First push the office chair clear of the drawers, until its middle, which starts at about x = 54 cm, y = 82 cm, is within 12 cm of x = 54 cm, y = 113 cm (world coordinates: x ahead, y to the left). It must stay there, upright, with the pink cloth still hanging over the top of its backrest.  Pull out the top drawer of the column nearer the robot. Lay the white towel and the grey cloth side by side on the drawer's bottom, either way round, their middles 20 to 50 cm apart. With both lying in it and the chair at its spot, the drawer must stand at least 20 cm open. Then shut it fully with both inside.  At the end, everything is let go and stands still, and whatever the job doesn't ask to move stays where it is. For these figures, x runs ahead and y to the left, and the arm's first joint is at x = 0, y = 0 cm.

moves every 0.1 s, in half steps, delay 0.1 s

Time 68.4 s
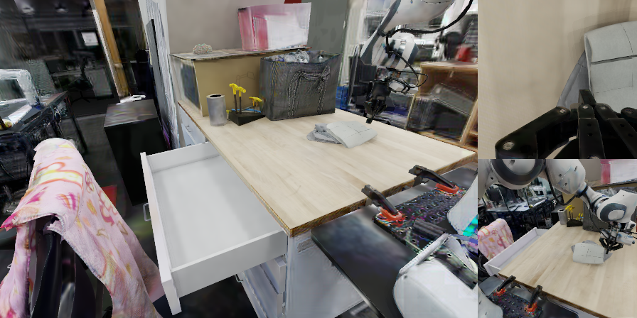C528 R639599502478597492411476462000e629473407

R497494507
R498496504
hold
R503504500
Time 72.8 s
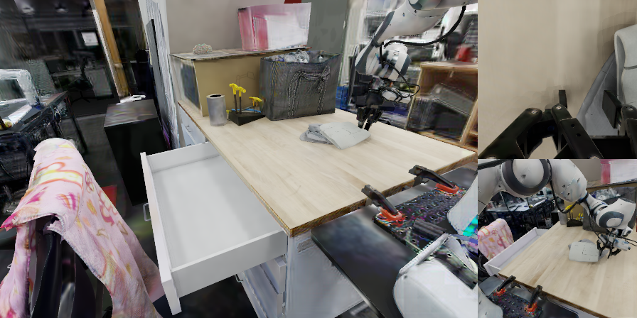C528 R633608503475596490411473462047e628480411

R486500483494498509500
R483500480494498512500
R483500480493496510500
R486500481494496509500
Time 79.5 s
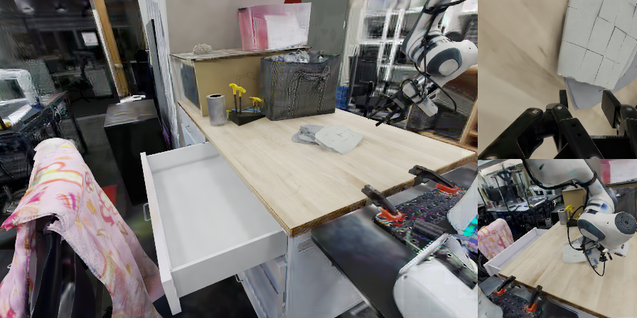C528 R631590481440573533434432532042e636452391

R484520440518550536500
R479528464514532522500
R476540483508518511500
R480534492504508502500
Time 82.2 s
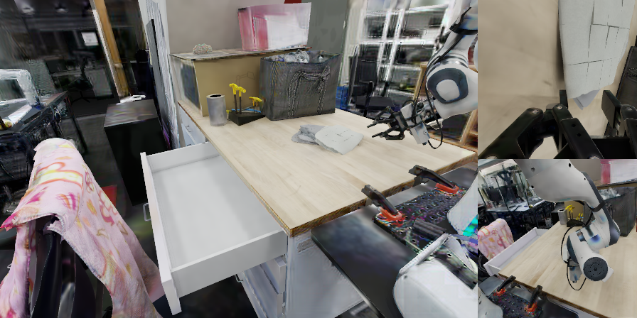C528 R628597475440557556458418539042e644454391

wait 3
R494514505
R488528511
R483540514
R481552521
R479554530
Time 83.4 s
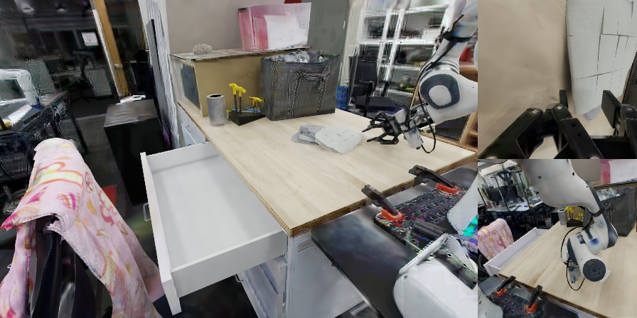C528 R623602475439557554458418540042e644458394

R480522544
R483522542
R485522538
R487522537
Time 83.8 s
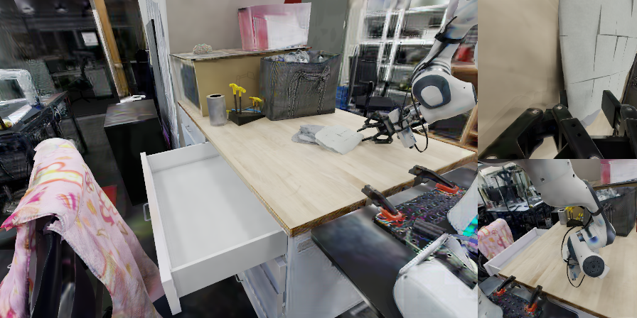C528 R620602479439558554458418539042e643459396

R486522535
R487522534
R489522530
R493522527
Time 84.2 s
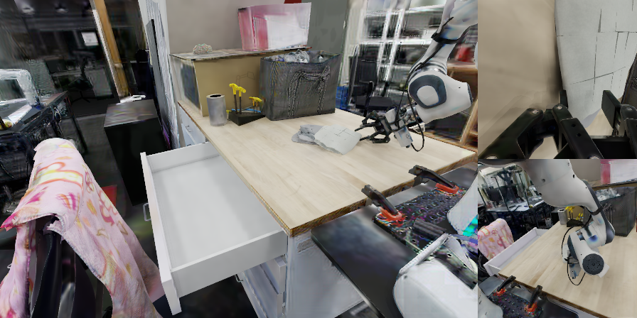C528 R618602480439558554457418539042e642460396

R496522525
R498520524
R498520524
R496520522
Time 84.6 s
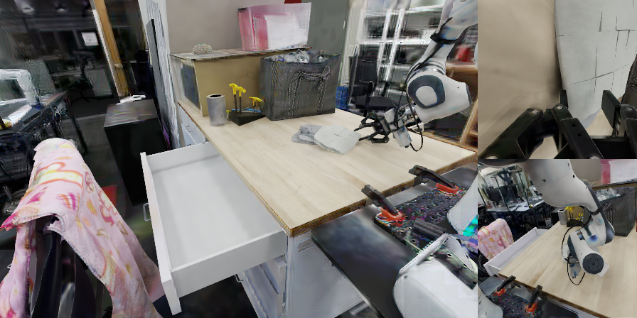C528 R618603481439558555457418539042e642460397

R497520520
R498516514
R500510507
R502510499
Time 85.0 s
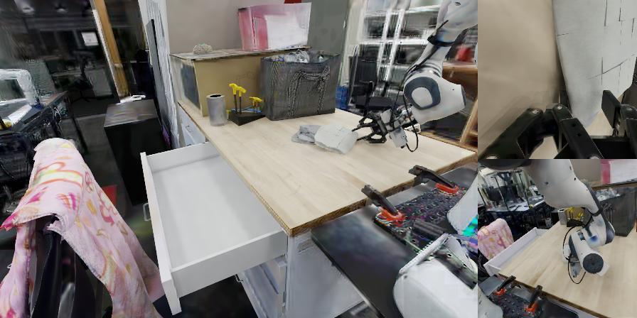C528 R617604484440557556459418539042e642462398

R504510495
R504510492
R504510492
R503510493499484498500
R501508494498470497500
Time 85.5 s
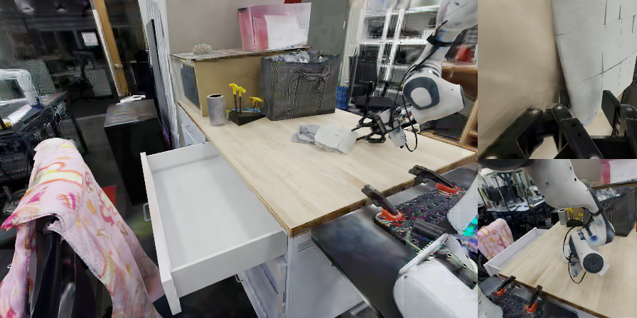C528 R617604485440557556458418539042e642462398

R501508494498458497500
R502508496496454498500
R499508498496466501500
R493508500494476502500
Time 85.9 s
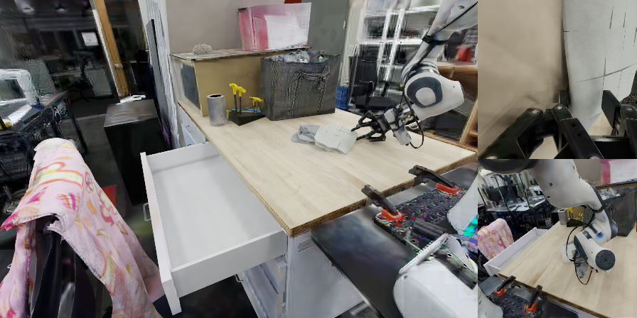C528 R617604485432558545450419529042e642464399

R487508499494486502500
R500500500500500500500
R500500500
R502498496
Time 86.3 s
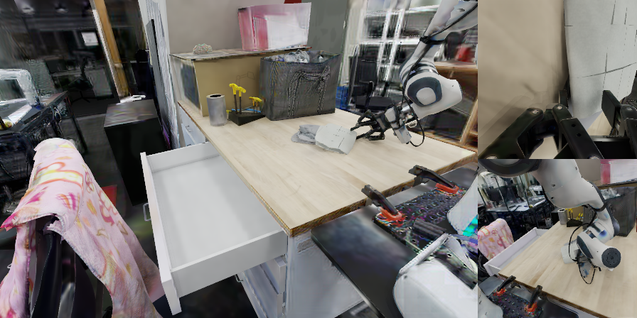C528 R616604487431558543448419527042e642466400

R503498493
R503498493
R503498493
R503498493
R509480491500500500513
R515464487500500500513
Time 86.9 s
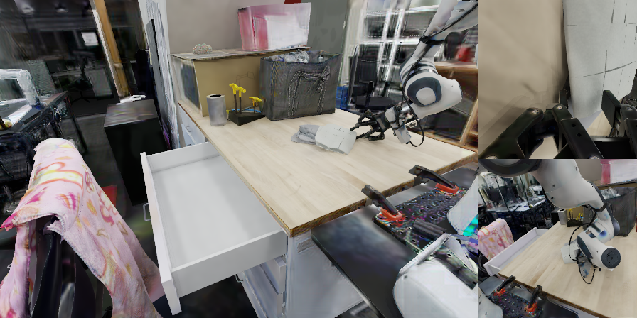C528 R616604487431558543449419527043e642465400

R518448480497496492510
R515438469496490484500
R500428458490478463500
R482420451485466444500
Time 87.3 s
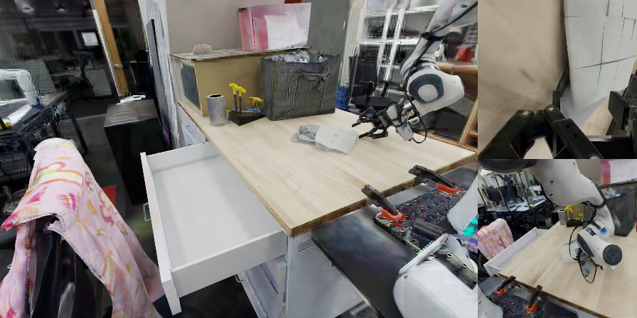C528 R619601487433561542444421525055e640463399

R467416447481460430500
R456414446482458424500
R455420441483458421500
R462428434483458421500
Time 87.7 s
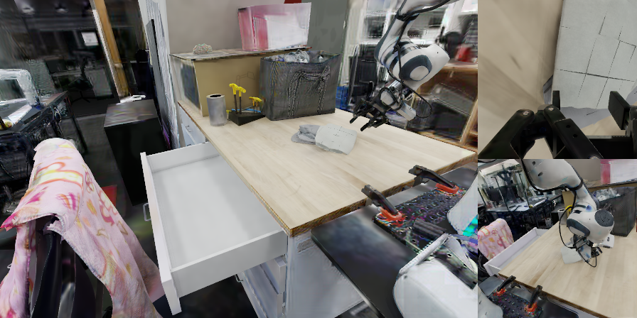C528 R615593484451583525417447516055e628453393

R458438422487452428500
R452442413489448434500
R441450404494442440500
R434456397494438443500
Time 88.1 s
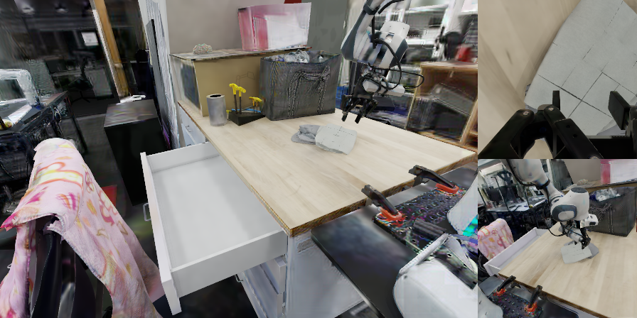C528 R606586477481598511402482492055e613445384

R427466395499436444500
R425474396503436446500
R426484401515440445500
R427492405525442445500
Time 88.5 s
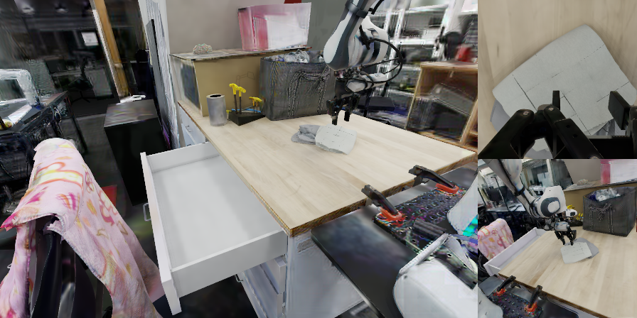C528 R592583466507599509410510458055e602441375

R429502411532444445500
R425510413533444447500
R434520432543450450500
R443532452551456451500
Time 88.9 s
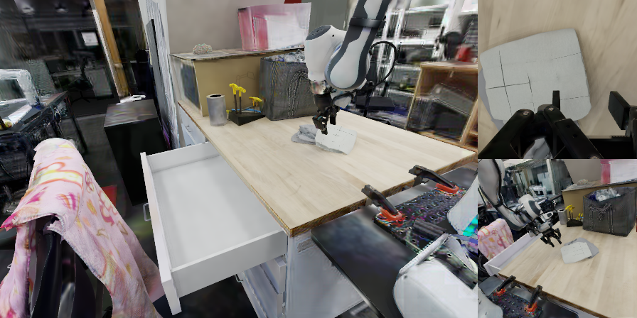C528 R577585454529591530435542437055e591440366

R464546477556462455500
R479556498557468456500
R500558524547480466500e375588477
R512554548539490475500e397590498
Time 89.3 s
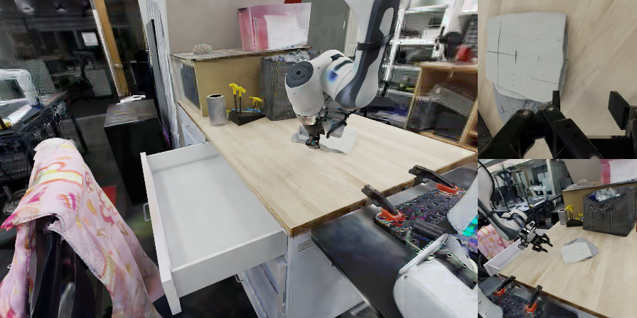C528 R568592446537574556460567438055e574446358

R517532554527496486500
R518512549519500492500
R511494536512500496500
R509484526509500499500
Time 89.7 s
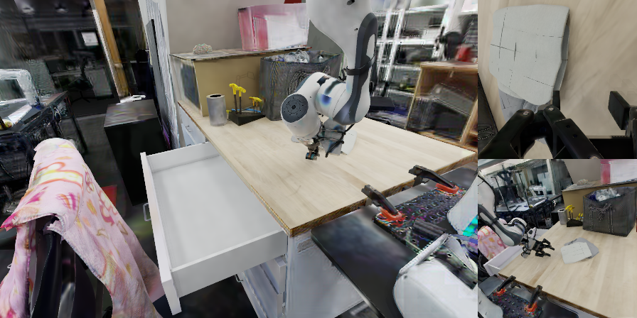C528 R569600449541564565468576444055e562456357

R508480521507500500500
R511480519507500500500
R511484515506502501500
R507488507
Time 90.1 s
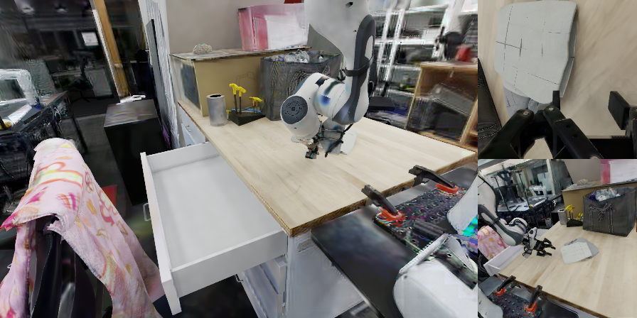C528 R570599452541562567469578446055e562457358

R502490499
R496494495
R497498492
R501500492
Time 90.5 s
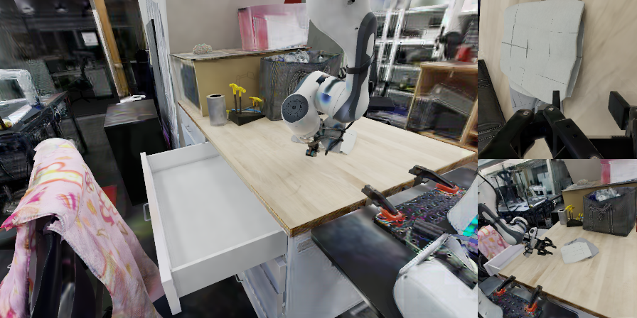C528 R570598453541562567468579448055e563456359

R505502494
R508502494
R506502495
R505500496
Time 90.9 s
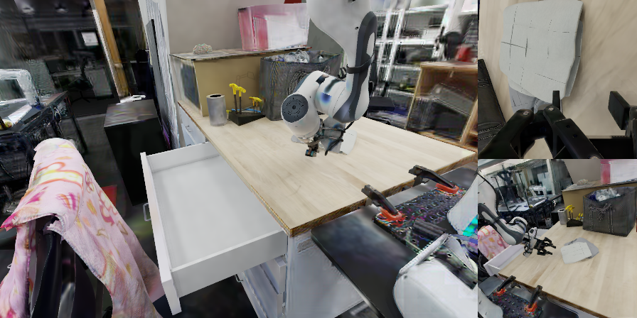C528 R570598453541562567468579447055e563456359

hold
hold
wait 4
R502502513505504496500
R505502528508510494500
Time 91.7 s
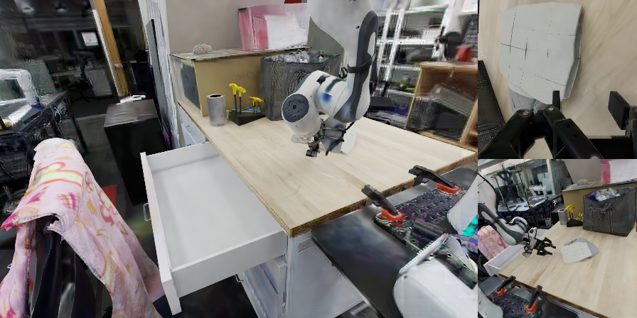C528 R571598452541562567467579447055e563456359

R506502540511516492500
R504508546511518492500
R501514553510518490500
R501520553509518489500
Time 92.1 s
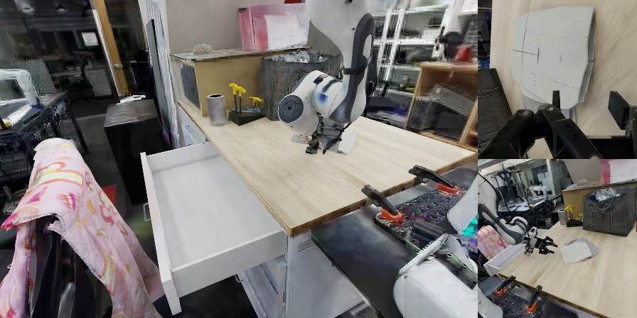C528 R573595456547557567466582454055e563457360

R499522543507514490500
R500528537503510490500
R499532533501506492500
R500530527501504494500
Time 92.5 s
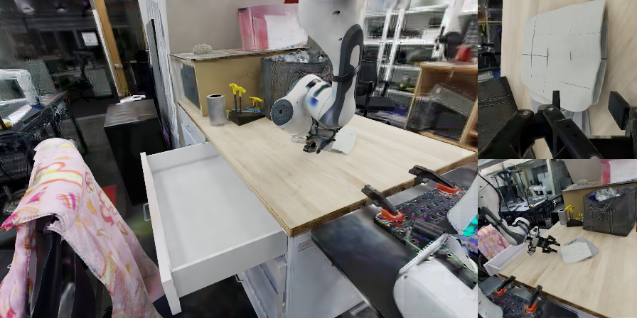C528 R574596461553553566465585460055e561461362

R500530524501502494500
R500530520
R498530518
R498532518
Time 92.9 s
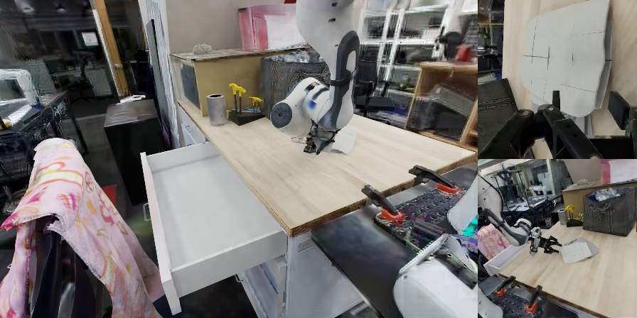C528 R575597463554552566466585461055e559463363

R497532520
R494530516
R491528514
R488526511
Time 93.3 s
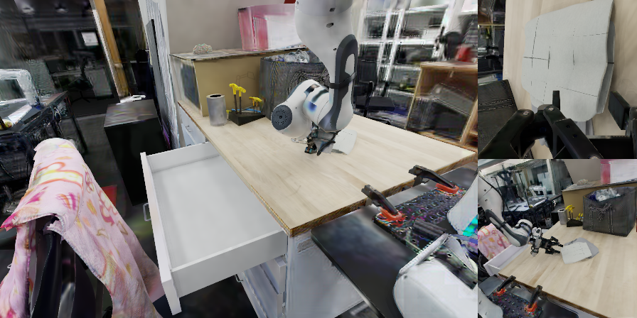C528 R577599464555551566467586461055e559465364

R487524509
R489524508
R489524508
R490524507
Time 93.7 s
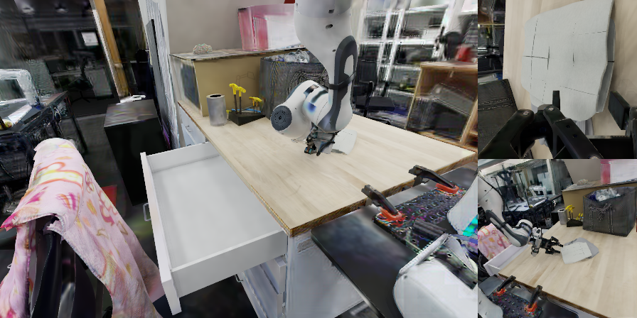C528 R576599465555551566467586461055e558466364

R495518506
R498512504
R500504503
hold
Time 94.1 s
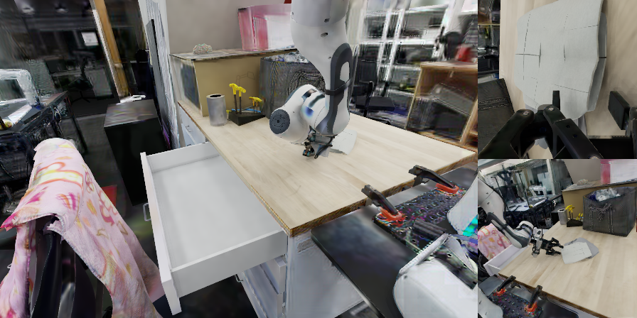C528 R575602466555551566467586461055e556469365

R502496499
R500496497
R500496497
R500496497
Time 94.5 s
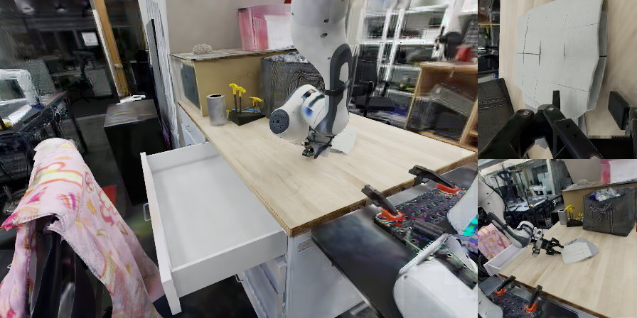C528 R575602466555551566467586461055e556469365

R502496496
R502496496
R502496496
R502496496
R502496496
R502496496
R502496496
R502496496
R503496498
R503496498
hold
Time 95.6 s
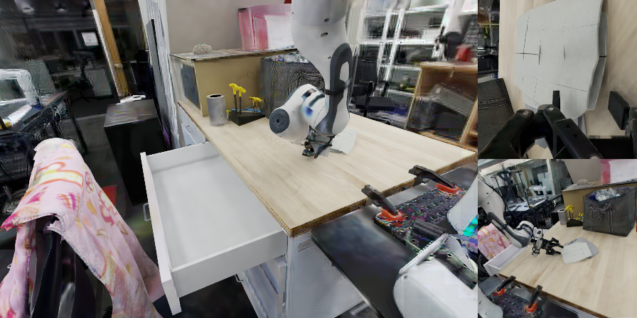C528 R575602466555552566467586460055e557468365

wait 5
R498504504
R496506505
R496508508
R494512509
R497512512
R497512517
R502512520
R505512524
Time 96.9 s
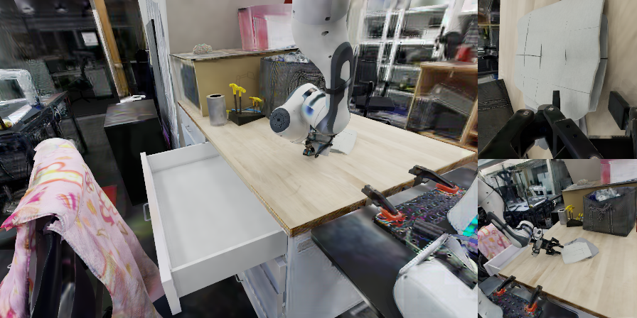C528 R576602466555552565467586460055e557468365

R504512526
R503512528
R503512528
R502512530
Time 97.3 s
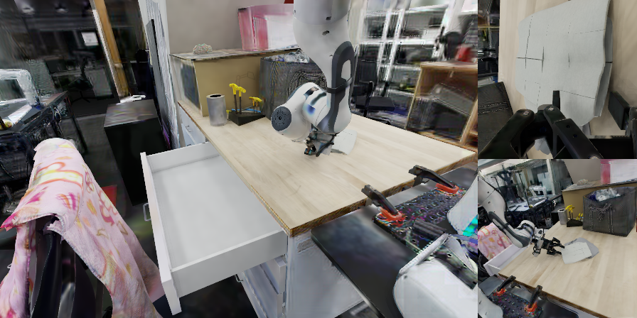C528 R577602467556552564466585460055e557468366

R500512527
R496514525
R494514522
R492514520
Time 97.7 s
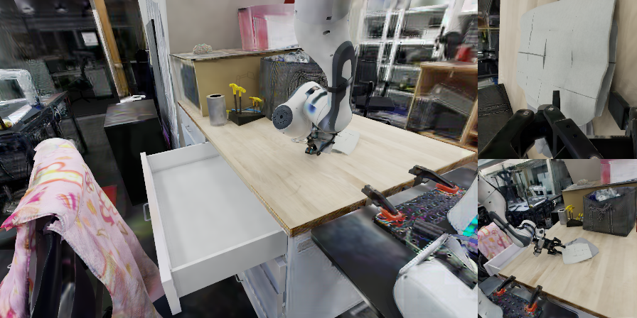C528 R578602468556553564465585460055e558468367

R492514520
R492512520
R492512520
R496510515
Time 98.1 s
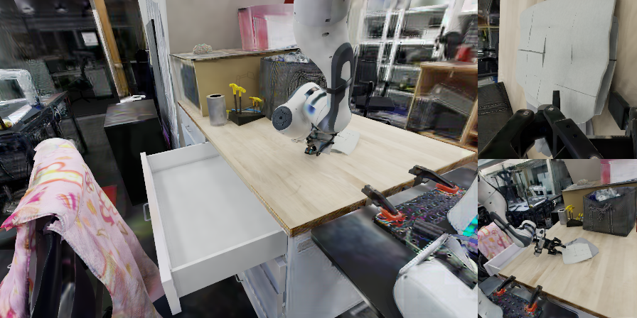C528 R578602469556552565466585460055e557469367

R499508508
R498508501
R500508497
R501508494
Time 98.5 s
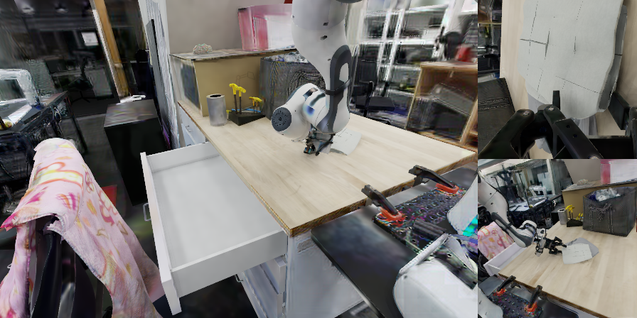C528 R577602471555551566468586460055e557470368

R501508494
R501508494
R503502498500502503460
R506496501500502503460
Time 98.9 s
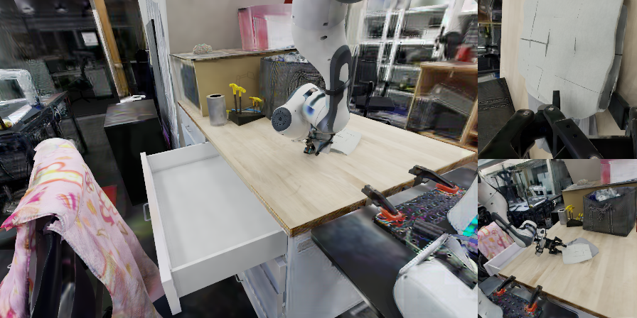C528 R577602471555551566468586460053e557470368

R506494501501502502460
R504490502501502502460
R500490500501502502470
R499490498501502502480
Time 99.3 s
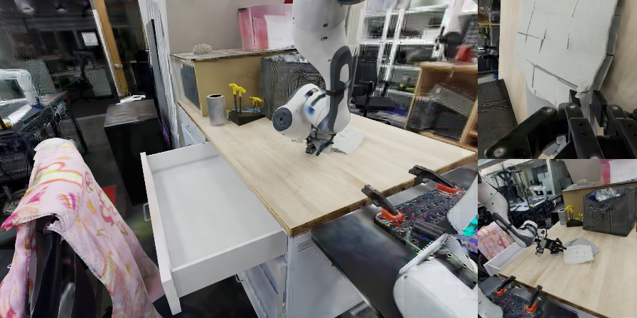C528 R578603471555552565467586460019e557471368

R499490498501500502483
R499492496501500502484
R499492496500500500484
R499492496
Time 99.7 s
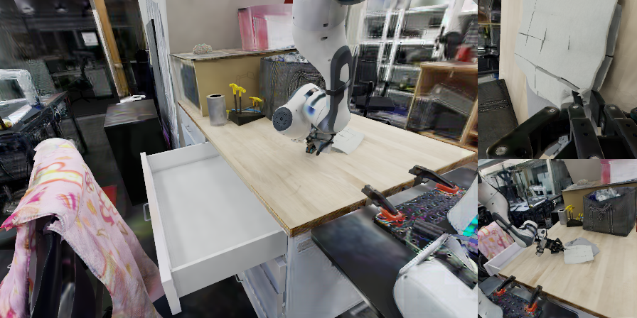C528 R578603472555551566467586460016e557471368

R499492496
R499492496
R499494496
R501494494
R503496493
R503498493
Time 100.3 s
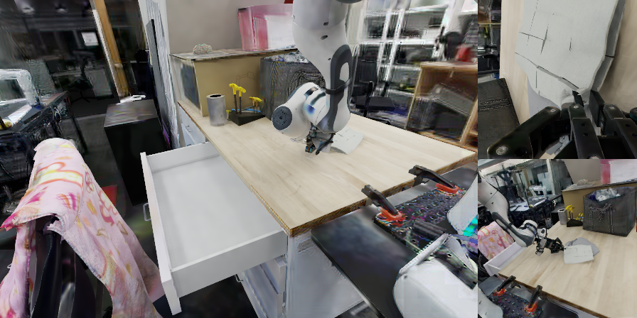C528 R578602472555552566467586460015e557470368

R503498493
R504498495
R504500495
R502500496
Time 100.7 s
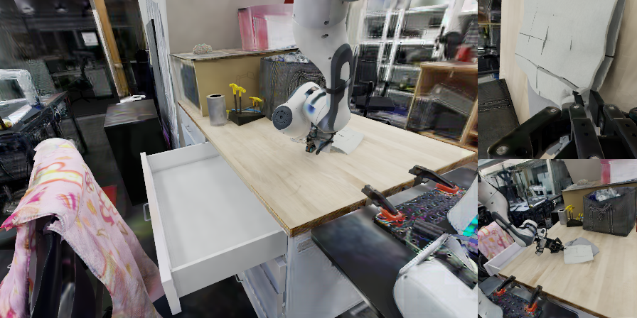C528 R578602471555552566467586460015e557470368

hold
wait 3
R501488502
R501478502
R504454502495500506490
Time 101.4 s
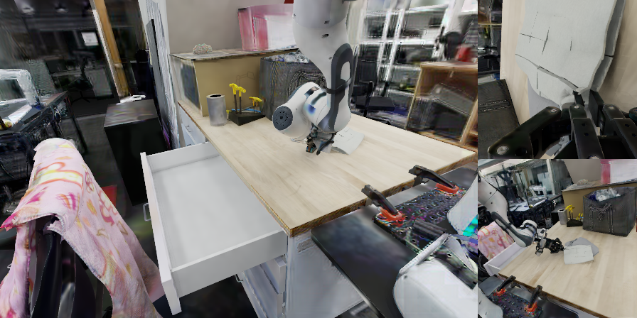C528 R578601471555551566467586460014e558469368

R508432501490498510490
R514412502483496514490
R517400500478494518490
R516394496474492521490
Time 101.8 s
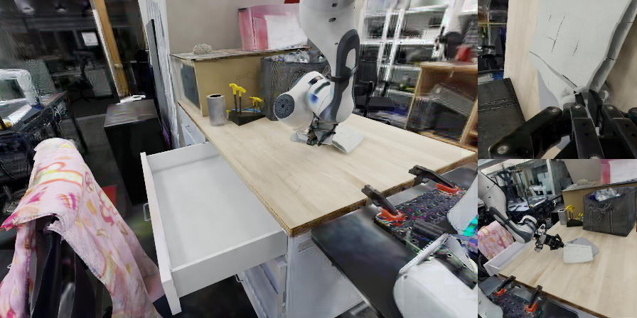C528 R579593472554554565465584458013e563462367

R516392491470492524490
R512388486467490526490
R508384484467490529490
R506382481465490530490
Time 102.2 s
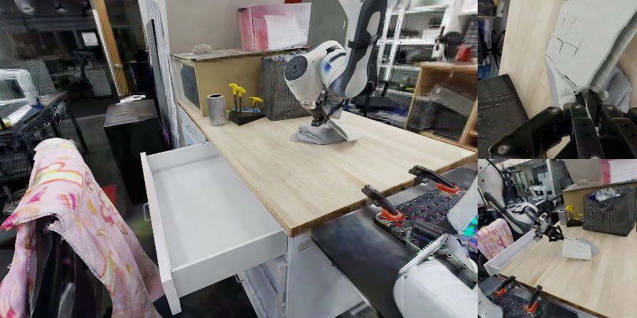C528 R581578472546566559461575447012e578447365

R505380479465490530490
R502414482475492523490
R498450484484496516490
R496482488493498510490
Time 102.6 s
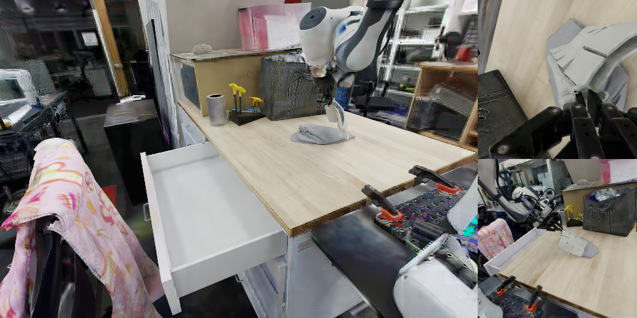C528 R582562471536579551456562435012e597435360

R496502491495500504490
R496506498
R498504504
R501500509
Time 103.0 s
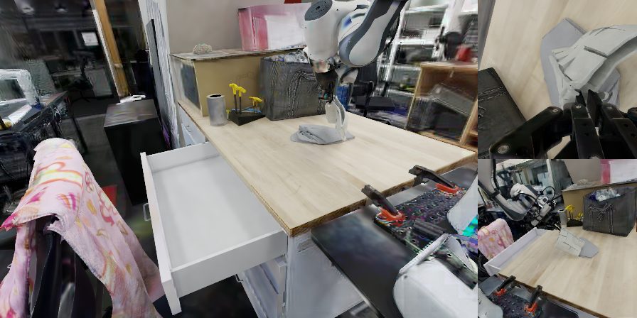C528 R581561469533581549455559433012e601433359

R504500512
R501498512
R498498511
R495498511
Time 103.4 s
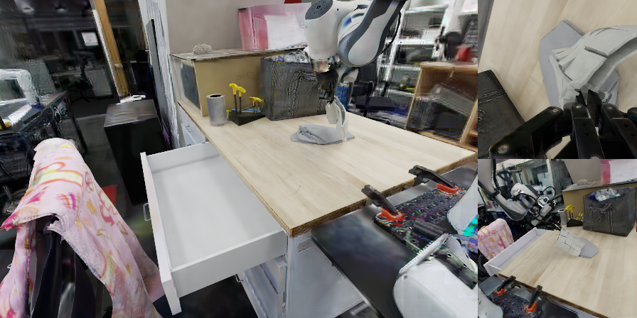C528 R582561469533581548454558433011e601433359

R496500508
R497502507
R498502504
hold
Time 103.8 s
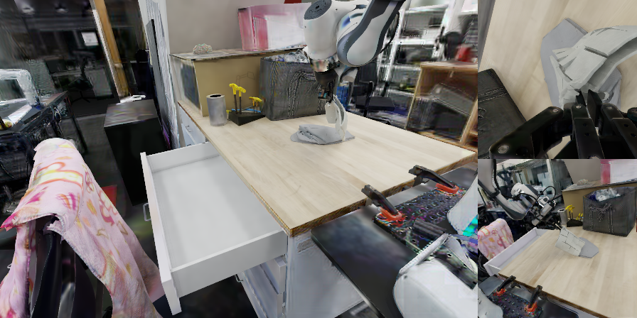C528 R582561470533581549455559433011e601434359

hold
hold
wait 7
R470476489501492502490
R442452480503484500490
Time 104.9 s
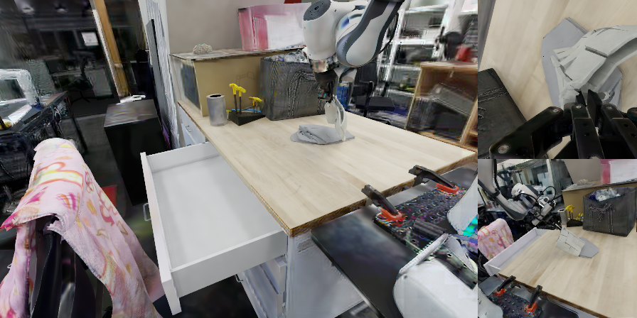C528 R581561470533581549455559433011e600434359

R413434471504478499490
R398422465506472495490
R382434459508468494490
R369450459509466491490
